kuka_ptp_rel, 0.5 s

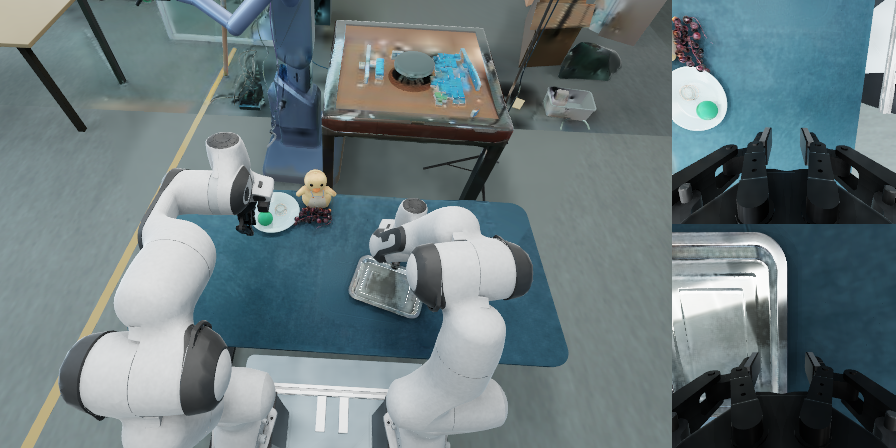R joints 3 18 1 -136 -1 154 -113, 506 -220 58, 0 0 -100, 95 -32 0, 47. L joints -1 -19 1 -133 0 114 46, 446 251 337, -1 0 -100, -100 2 1, 30. Camera -128 0 1212, 56 0 -83, 3 -100 2

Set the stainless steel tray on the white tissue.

R: PTP_REL {A1 0.23, A2 2.19, A3 0.09, A4 -0.85, A5 -0.17, A6 3.02, A7 0.47}
L: GRIP(29.6)
